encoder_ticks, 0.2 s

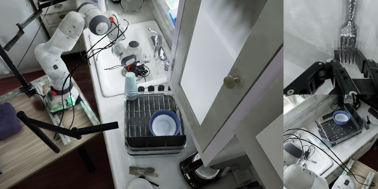R joints 2 47 -6 -122 1 179 -16, 559 -54 -165, 14 -7 -99, -22 97 -10, 33. Camera -38 -923 1201, 30 44 -84, 82 -57 0
2074,2588,1978,655,2063,4081,1871,33

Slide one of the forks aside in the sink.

2071,2597,1982,665,2064,4075,1875,0
